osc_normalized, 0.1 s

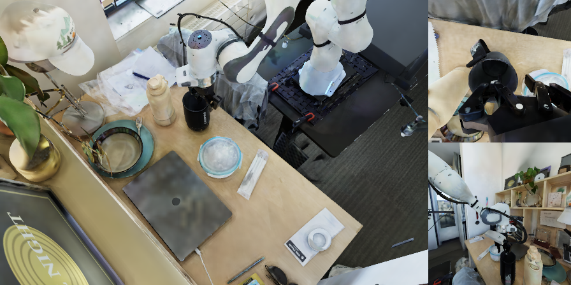R 507 -152 177, -2 0 -100, -18 98 0, 52. Camera 930 389 1219, -29 -34 -89, -75 67 -1

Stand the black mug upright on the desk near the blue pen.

[-0.001, 0.000, -0.017, 0.000, 0.000, 0.000, -0.22]
